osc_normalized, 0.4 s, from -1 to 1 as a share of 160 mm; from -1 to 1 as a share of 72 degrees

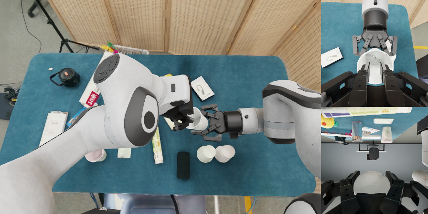R 436 -141 218, -8 98 -17, -100 -8 0, 50. L 434 -109 306, 4 -58 -81, -100 -9 1, 20. Camera 232 -36 865, 37 3 -93, 8 -100 0

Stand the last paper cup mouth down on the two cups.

[-0.071, -0.142, 0.020, -0.054, 0.383, -0.100, -0.18, -0.088, 0.502, -0.172, 0.111, 0.130, 0.367, -0.40]
